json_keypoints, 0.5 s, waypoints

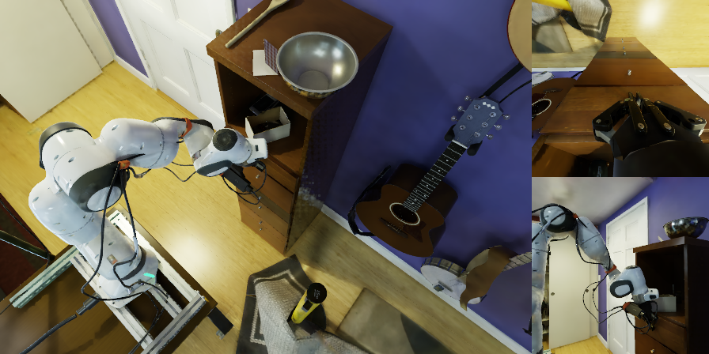R 558 -73 153, 38 3 -92, -6 100 1, 12. Camera 116 -532 1284, 33 31 -89, 68 -73 0
{"arm": {"points": [512.0, -76.6, 263.9, 558.8, -88.9, 152.9, 556.9, -57.3, 153.1]}}

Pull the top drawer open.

{"arm": {"points": [443.9, -80.4, 266.0, 480.0, -88.8, 151.5, 478.8, -68.6, 151.4]}}
